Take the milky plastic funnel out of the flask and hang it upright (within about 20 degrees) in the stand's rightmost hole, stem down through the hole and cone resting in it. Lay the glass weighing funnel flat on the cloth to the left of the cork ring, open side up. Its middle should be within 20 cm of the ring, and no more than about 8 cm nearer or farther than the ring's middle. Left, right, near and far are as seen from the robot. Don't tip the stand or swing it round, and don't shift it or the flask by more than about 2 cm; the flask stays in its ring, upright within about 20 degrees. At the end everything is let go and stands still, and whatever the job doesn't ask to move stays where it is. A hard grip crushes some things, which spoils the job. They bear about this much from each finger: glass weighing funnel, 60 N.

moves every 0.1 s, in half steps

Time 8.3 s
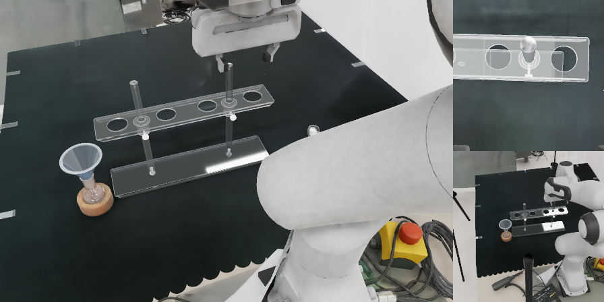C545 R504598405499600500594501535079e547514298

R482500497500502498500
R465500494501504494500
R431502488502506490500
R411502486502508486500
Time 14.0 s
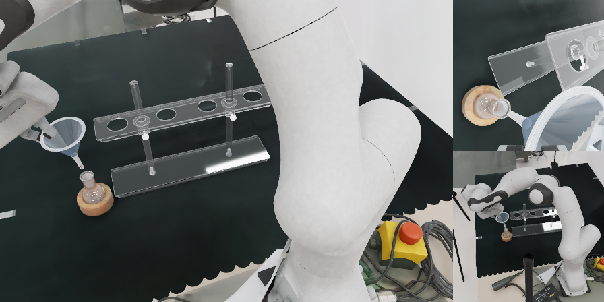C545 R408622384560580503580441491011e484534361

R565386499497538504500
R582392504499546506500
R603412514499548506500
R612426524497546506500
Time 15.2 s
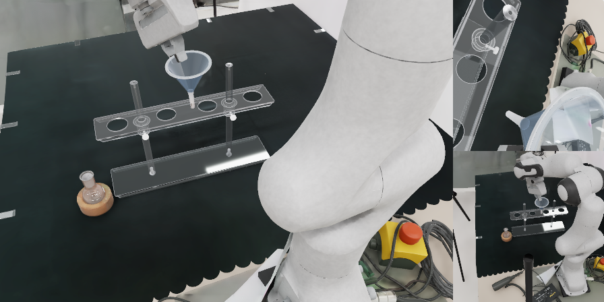C545 R475597409535584458549445432011e523509343

R619498552499532506500
R619498552499532506500
R612500558499532504500
R606504568501532504500
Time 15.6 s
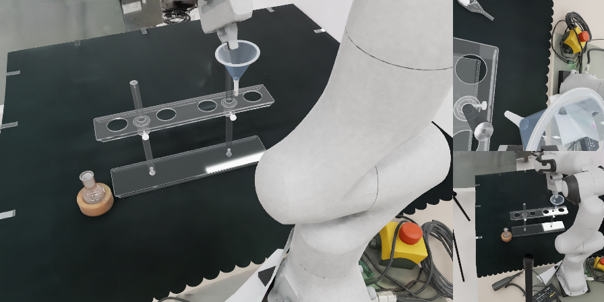C545 R500598421522585451533447422011e528509345

R578518577499526504500
R552528582499520504500
R517526566500510502500
R504516545500506502500
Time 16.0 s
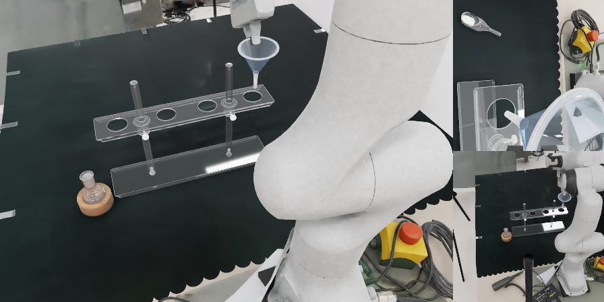C545 R510604436514585449524447419011e529512356

R499498516
R499494504
R499494496
R497494495
R497494495
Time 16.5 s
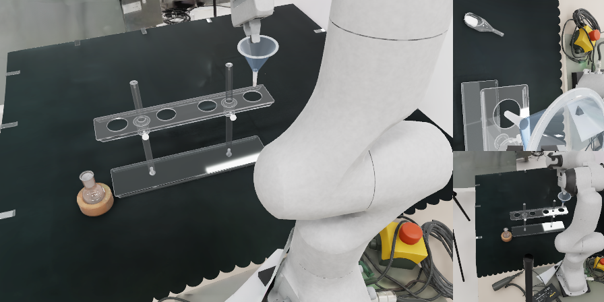C545 R510604437513585449523447418010e529513358

R498496498
hold
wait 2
R499516496494500499500
R497532491490500498500
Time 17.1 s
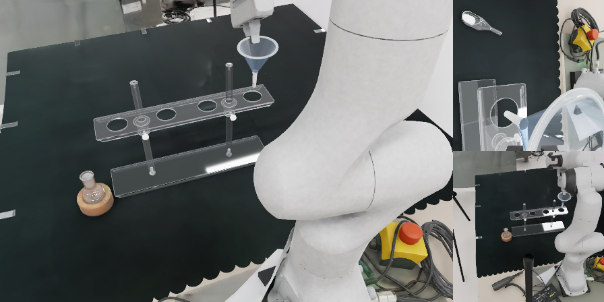C545 R510604437513584448523446419010e529513358

R497554493490500498500
R498560500
R500560500
R500560500
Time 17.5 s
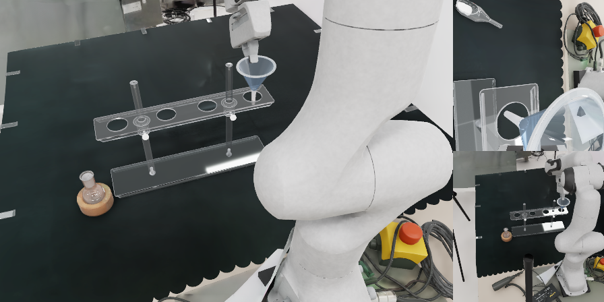C545 R510617436514582444523442422010e527515364

R498550500
R498542502
R498528502
R498524502
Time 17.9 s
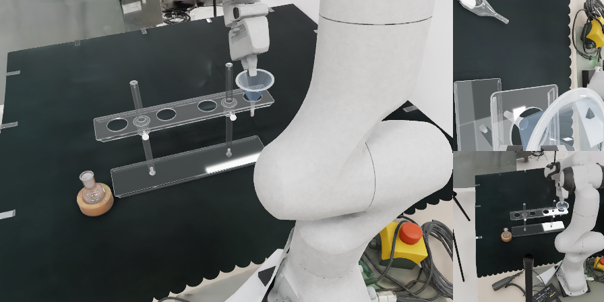C545 R509625436514582444523442422010e526517367

R498514502
R500506502
R500506500
R500506500
R500506500
R500506500
R500506500
R500506500
R500504500500500500521
R500502500500500500521
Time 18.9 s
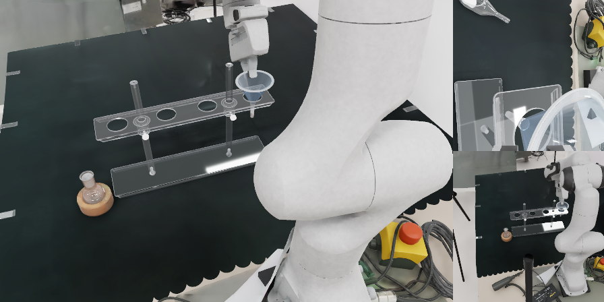C545 R509626436514582444523442422025e526517367

R500500500500500500513
R500494502
R500494502
R500496500
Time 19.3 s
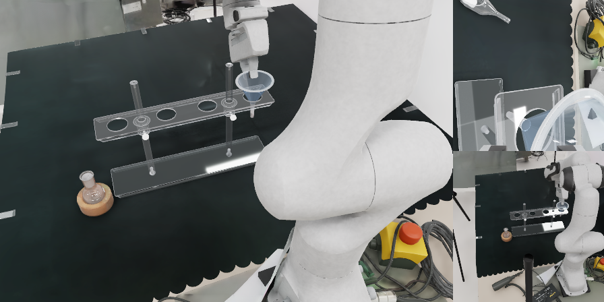C545 R509626436514582444523442422031e526518368

R500496500
R500496500
R500496500
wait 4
R496484511
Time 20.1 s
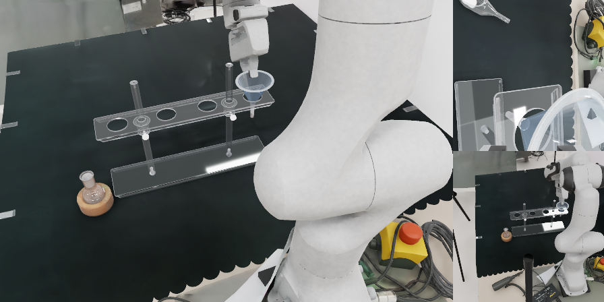C545 R509625436514582444523442422031e526517368

R494468521
R505444541500496502500
R519434552499492506500
R572460541497480516500
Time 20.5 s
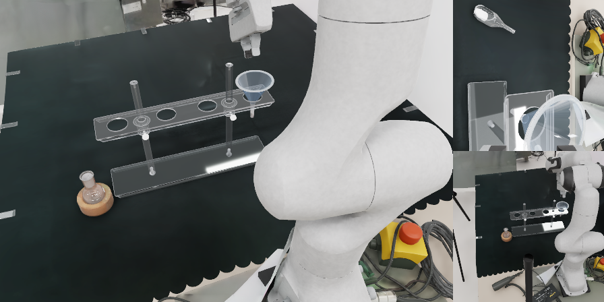C545 R510616443514582445526443422031e527518368

R614494522496470524500
R639524508497466528500
R628524511499464530500
R606534509497462530500
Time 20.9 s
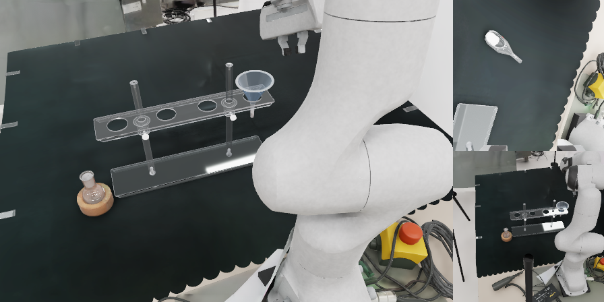C545 R538617447510583445559451436031e533518370

R596554509496462532500
R574582507496460532510
R556592506498460532510
R532602504498460532515
